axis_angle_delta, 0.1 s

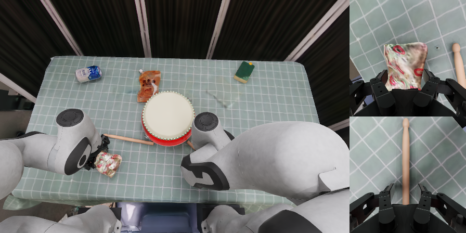R 269 -176 25, -13 -12 -98, -71 71 1, 47. L 255 266 44, -18 8 -98, 88 -44 -20, 71. Camera 128 -42 855, 36 -1 -93, 0 -100 1

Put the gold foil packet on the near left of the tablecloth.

right rotation: -0.25 0.52 0.82 0.1; gripper: 4.7
left position: 1.7 1.2 -0.9; rotation: 0.92 0.24 0.31 1.3; gripper: 3.2
